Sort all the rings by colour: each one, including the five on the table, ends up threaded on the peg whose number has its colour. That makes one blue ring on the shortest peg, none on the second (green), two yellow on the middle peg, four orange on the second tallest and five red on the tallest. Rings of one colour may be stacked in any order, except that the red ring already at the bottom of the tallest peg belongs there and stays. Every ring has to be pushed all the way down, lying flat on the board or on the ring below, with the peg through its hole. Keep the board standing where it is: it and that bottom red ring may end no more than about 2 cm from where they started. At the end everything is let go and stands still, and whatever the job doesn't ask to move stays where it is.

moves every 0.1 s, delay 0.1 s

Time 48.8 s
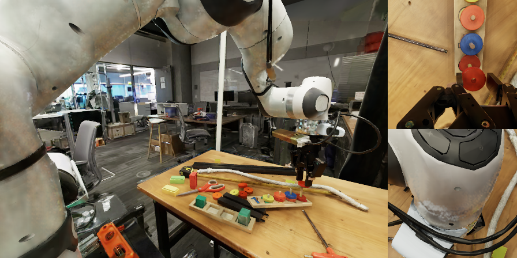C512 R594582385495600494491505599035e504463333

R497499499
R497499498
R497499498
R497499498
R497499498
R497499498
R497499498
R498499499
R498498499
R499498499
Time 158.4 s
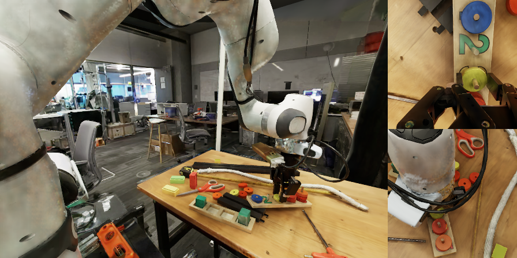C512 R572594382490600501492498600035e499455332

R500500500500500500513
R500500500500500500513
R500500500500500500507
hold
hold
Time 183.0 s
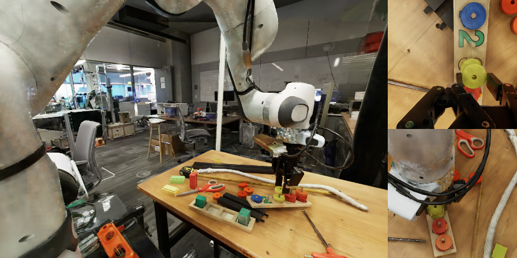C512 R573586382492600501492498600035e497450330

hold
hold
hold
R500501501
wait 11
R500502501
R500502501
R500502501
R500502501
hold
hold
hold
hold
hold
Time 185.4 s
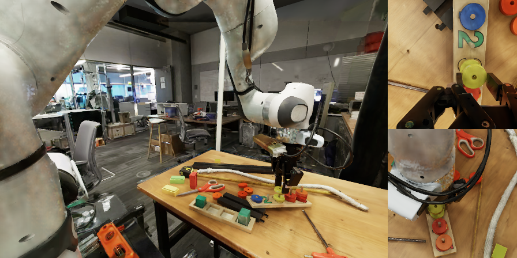C512 R573586382492600501491498600035e497450330

hold
hold
R502500501
R502499501
R502499501
R502499501
R502500501
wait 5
R500502499
R500503499
R499503499
R499504499
R499505499
R499506499
R499507499
R501509498
R502512498
R500500500
hold
hold
hold
R500497500
R500493500
R500496499
R499499499
R498499498
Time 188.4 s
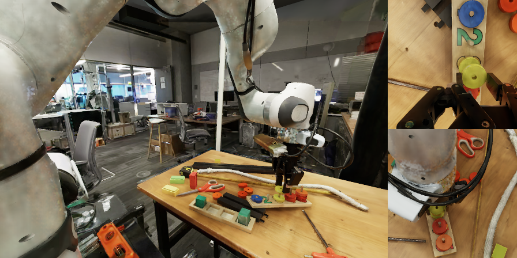C512 R574586383492600502492498600035e497451331

R498499498
R498499498
R498499498
R498499498
R498499498
R498499498
R498499498
R498499498
R498499498
R498499498
R499499499
R499498499
R499498499
R499498499
R499498499
R499498499
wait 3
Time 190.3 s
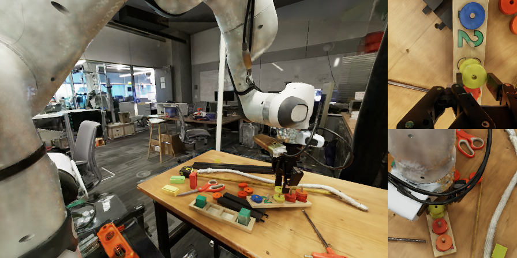C512 R573586382492600501492498600035e497451330

hold
hold
hold
hold
R501501501
R501501501
R501501501
R501501501
R501501501
R501501501
R501501501
R501501501
R501501501
R501501501
R501501501
R501501501
R501501501
R501501501
R501501501
R501501501
R501501501
R501501501
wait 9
R499501500
R499502500
R499503500
R499504500
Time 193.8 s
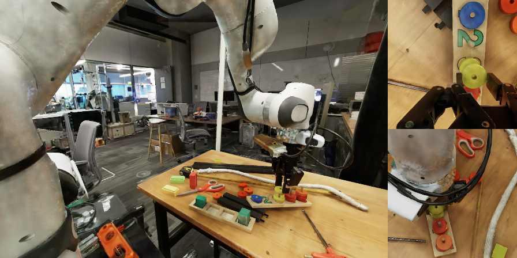C512 R574586383492600501492498600035e497451331

R499504499
R499504500
R500503500
R501503500
R503505500
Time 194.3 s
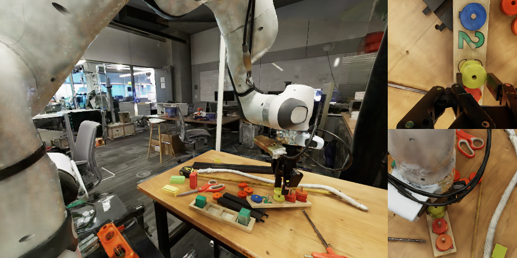C512 R573587382491600501492498600035e498451331

R504507499
R505509499
R505510499
R505511499
R505510499
R505508499
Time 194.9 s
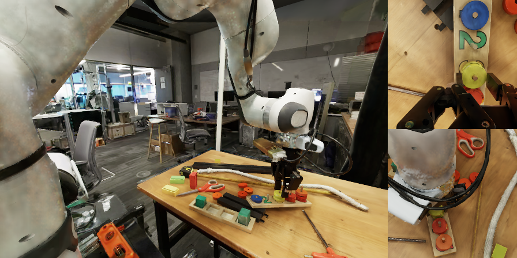C512 R573590382491600501492498600035e499453331

R504507499
R504506499
R504506499
R504508499
R503509499
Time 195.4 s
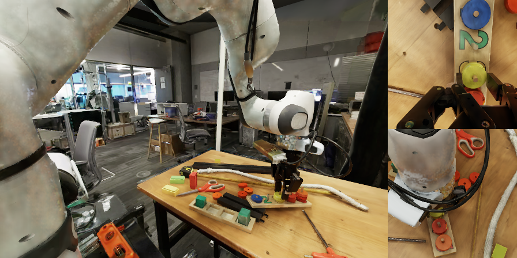C512 R573591382491600501492498600035e499454331

R500500500500500500490
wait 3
R500500500500500500514
R500500500500500500513
R500500500500500500513
R500500500500500500507
hold
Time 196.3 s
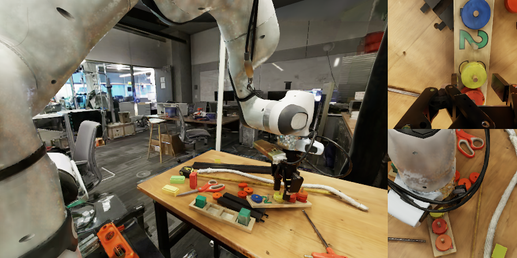C512 R573591382491600501492498600048e499454332

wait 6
R499491499500499500500
R499481498499498501500
R494473504498492501500
R488466509497486501500
R482468516496480500500
R478472519495476500500
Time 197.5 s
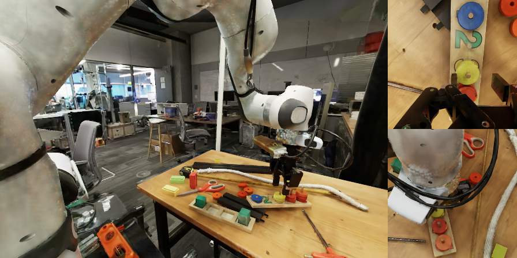C512 R572586385490600500486499599048e498453332

R476480519494473500500
R477486518494472500500
R481490517494472499500
R485491516495472498500
R488492516495473498500
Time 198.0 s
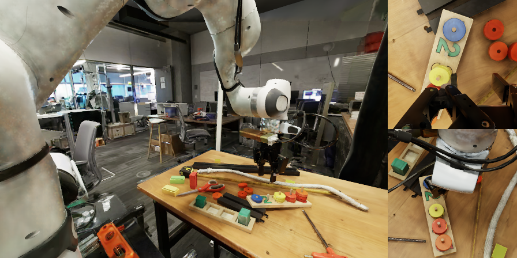C512 R564582395492599492458504591048e493450336

R489493517495473498500
R488494517494472498500
R487497517494472499500
R486500518494472499500
R486502518494472499500
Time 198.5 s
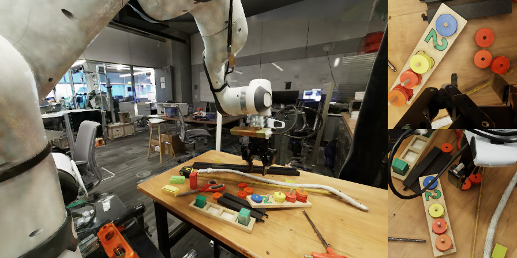C512 R558580403497599484432510573048e490450340

R485505519494472499500
R485507521494472500500
R485510521494474500500
R487511519494476500500
R490512516495480499500
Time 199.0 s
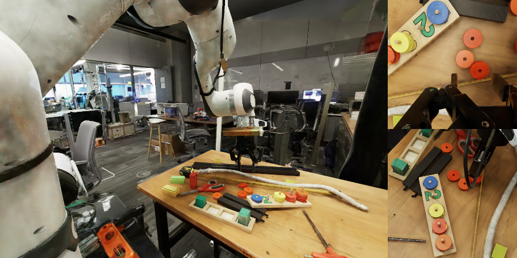C512 R551583411503598479413513548048e488452345

R496508510497485499500
R500509505498489499500
R503509502498491499500
R504509500499492499500
R504510501499493499500
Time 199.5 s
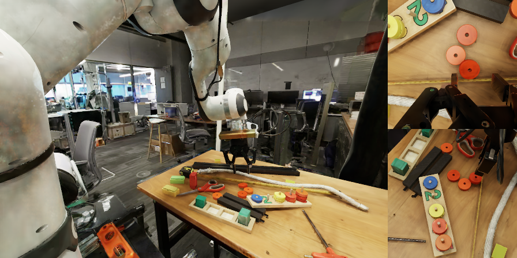C512 R547587414506597476408515536048e487455348

R503510502499493499500
R503509504500493499500
R502507503500494500500
R500504502500495500500
R501502502500495500500
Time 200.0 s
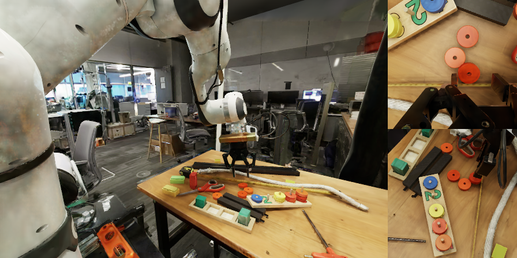C512 R547590413506596474407515533048e488457349

R502500503500495500500
R502500503500496500500
R502500503500496500500
R502500503500496500500
R502499502500496500500
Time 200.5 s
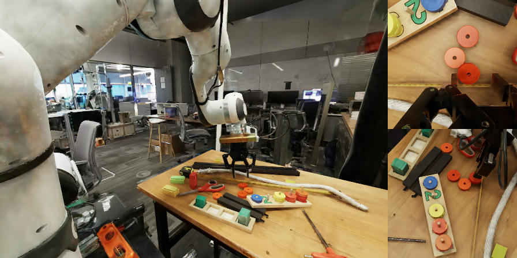C512 R547590413506596474406514532048e488458349

R502499502500497499500
hold
hold
hold
hold
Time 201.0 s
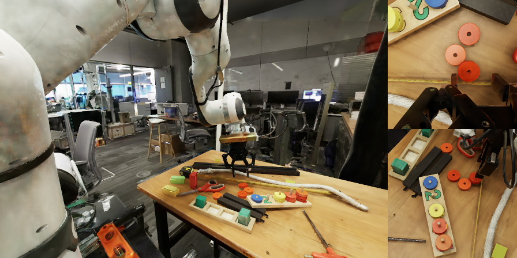C512 R547590414507596474406515529048e488458350

hold
hold
hold
hold
hold
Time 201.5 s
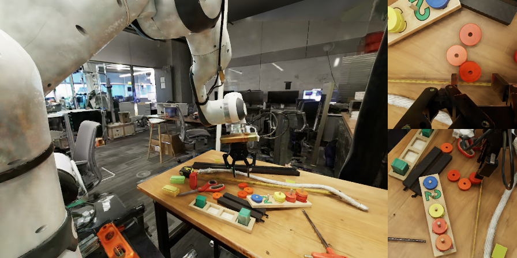C512 R547590413507596474406515529048e488458349

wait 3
R501506499
R502511498499500498500
R502511498
R503513498
R504512498
R504510498499501498500
R505510498
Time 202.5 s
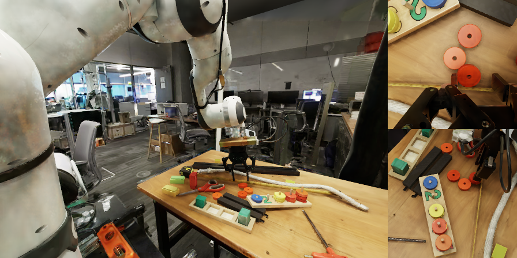C512 R547594412507596473405515528048e489460350

R506509498
R506510499
R506507500
R505505499
R504502498499502498500
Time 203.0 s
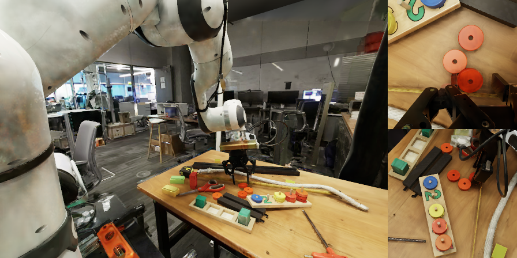C512 R547597411507596472405515528048e490461350

R504501498
R504500499
R504500499
R504500499
R503500500
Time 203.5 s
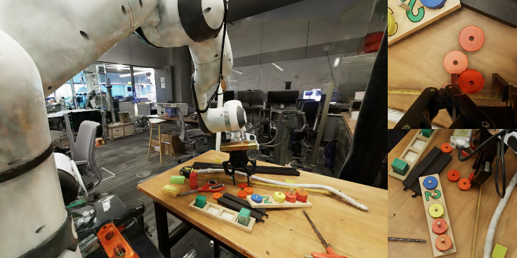C512 R547598411507596472406516529048e490462351

hold
hold
hold
hold
hold
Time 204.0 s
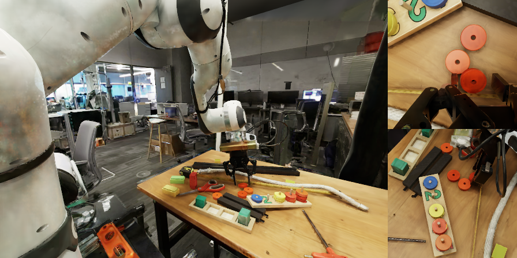C512 R548598411509595471406517529048e489462351

hold
hold
hold
hold
hold
R499500500500500501460
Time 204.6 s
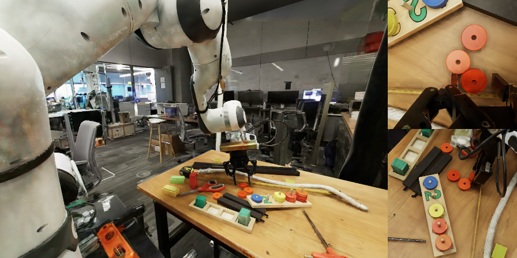C512 R548598411509595471406518530048e489462351

R499500500500500501460
R499500500500500501460
R499500500500500501464
R499500499500500501465
R499500499500500501465
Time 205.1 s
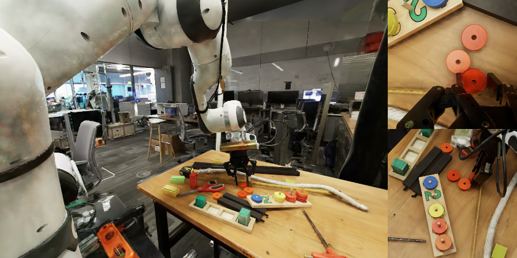C512 R548598411509595471406518530035e489462351

R499500499500500501465
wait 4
R498492496
R496484493499500501490
R504477487500505501490
R513471483502510500490
R522469479504516500490
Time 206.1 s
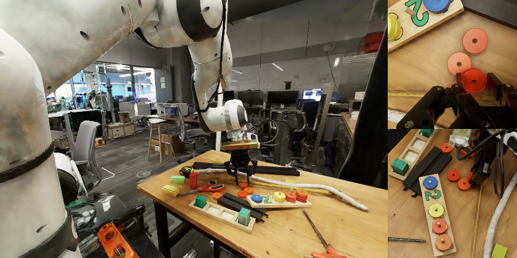C512 R549596409507595470407517532035e490461350

R528470475505520499490
R528473475505523499490
R527477477505525498490
R524480480505526498490
R524481482504526498490
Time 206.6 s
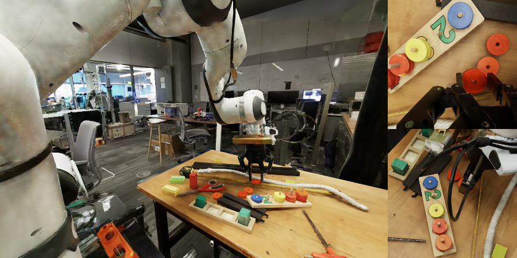C512 R560588402499597476417513555035e493458344

R523482483504526498490
R524482484504526498490
R525483484504526498490
R525483483504526498490
R526484482504526498490
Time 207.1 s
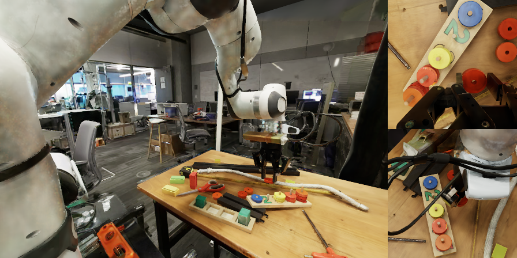C512 R570584396493599485438508578035e496457339

R526484482504526498490
R528484482504526498490
R529484482504526498490
R533485482505526498490
R534487483505525498490
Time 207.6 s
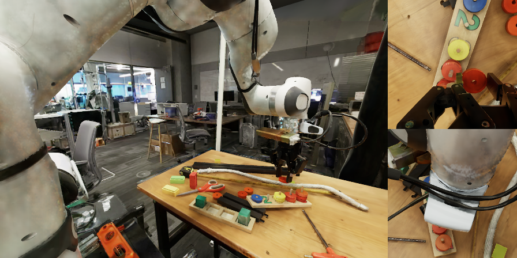C512 R580580390490599494464502593035e500457334

R527490488504519498490
R526495491503516498490
R523499494502513498490
R522502496502512498490
R517508497501509498490
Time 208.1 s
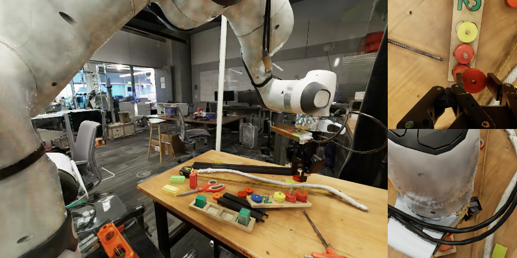C512 R589577385490600502484496599035e502458331

R512511498500507498490
R509512499500505498490
R507512500500504497490
R508511500500504497490
R508508500499504497490
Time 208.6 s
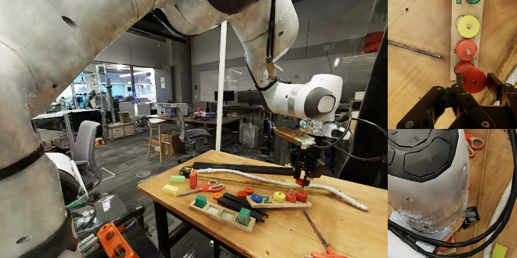C512 R591581385490599504488495599035e504460330

R507505498498504497490
R506503495498504498490
R506501495498503497490
R506501496498503497490
R506500497498503497490
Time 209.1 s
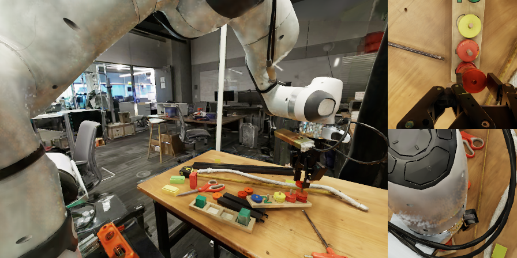C512 R591582384490599504490495599035e504461331

R506500497498503497490
R506500497498502497490
R506500497498502497490
R505500498498502498490
R503500499
hold
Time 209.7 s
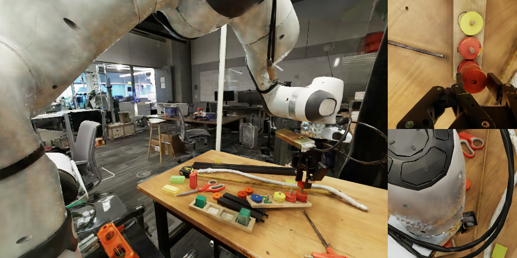C512 R592582383491600503492496600035e504461331

hold
hold
hold
R501501498
R501501499
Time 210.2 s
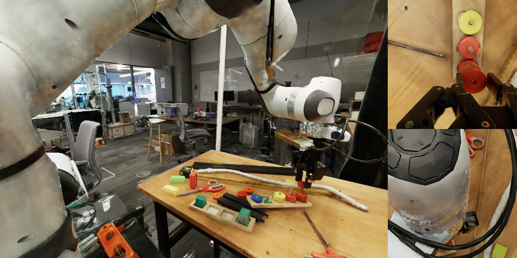C512 R592582384492600502492497600035e504462331

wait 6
R499501500
R498502501
R498503500
R497503500
R497503501
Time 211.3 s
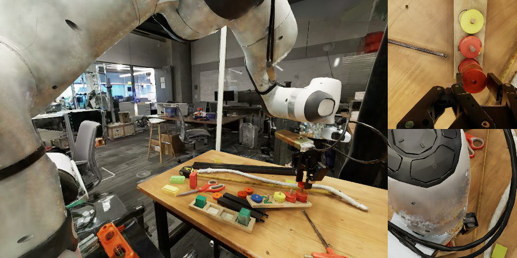C512 R593583383492600502492498600035e504462332

R497504500
R497505500
R497506501
R499509500
R501511500501500499490
R500500500500500500490
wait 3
R500496500
R500493500
R499495501
R498499501
R497500500
R496500500
R497500500
R497500500
R497499500
R497499500
R497499500
R497499500
R497499500
R497499500
R497499500
R498499499
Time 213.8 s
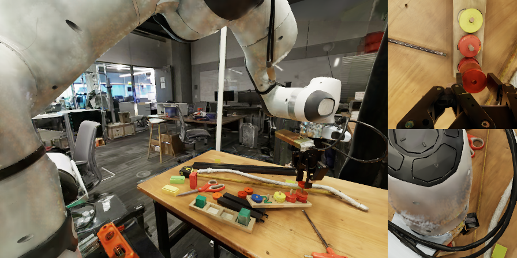C512 R593582384492600502492498600035e504462332

R498499499
hold
hold
hold
hold
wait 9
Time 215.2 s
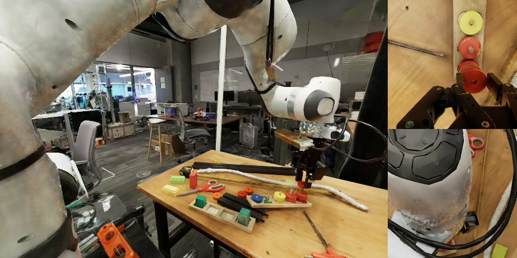C512 R592582384492600501492498600035e504462332

hold
hold
R501501500
R502501499
R502501499
R502501499
R502501499
R502501499
R502501499
R502501499
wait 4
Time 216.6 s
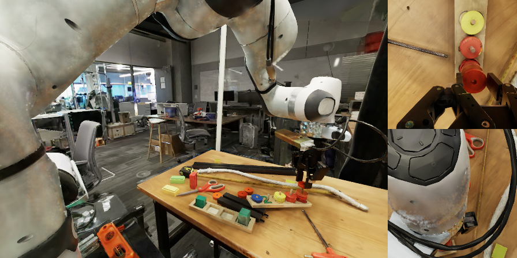C512 R592582383492600502492498600035e504462331

hold
R501501501
R501502502
R501502502
R501501502
R501501502
R501501502
R501502502
R501501502
R501501502
R501501502
R501501502
R502501501
hold
hold
hold
hold
hold
hold
R499499499
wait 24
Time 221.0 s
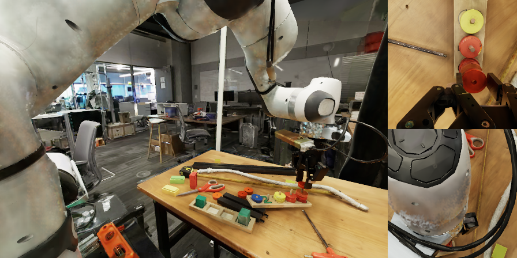C512 R593582383492600502492498600035e504462331

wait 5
R500501501
hold
hold
hold
hold
R501502501
R501503501
R501504501
R501505501
R501505501
R501506501
R502507501
R502507501
R503510501
R505513501
R505514501501500499490
R505517501
R504519501
